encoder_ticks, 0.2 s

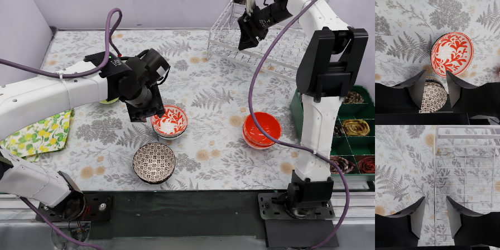R joints 3 132 126 -59 -38 -52, 515 -196 142, 29 62 -72, 90 -45 -2, 41. L joints -45 85 65 -51 -16 -58, 231 96 128, 42 -4 -90, 23 -96 15, 40. Camera -136 -8 706, 50 0 -87, 0 -100 0
2078,3555,3480,1374,1615,1462,41,1530,3010,2789,1468,1869,1394,40

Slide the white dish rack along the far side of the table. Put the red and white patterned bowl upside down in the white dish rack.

2101,3554,3417,1468,1629,1503,40,1552,3068,2793,1466,1879,1397,40
